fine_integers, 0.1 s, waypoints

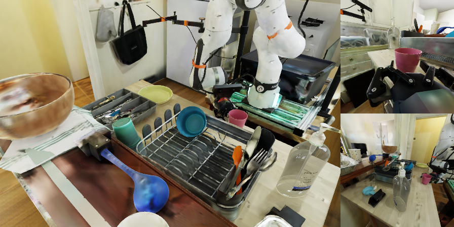R 358 39 40, 60 80 -2, 80 -60 1, 89. Camera 1093 339 611, -60 -56 -57, -68 73 0
35818,3861,3975,-16876,-8488,-16524,8860

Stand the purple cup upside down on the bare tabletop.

35817,3873,3975,-16915,-8449,-16451,8460
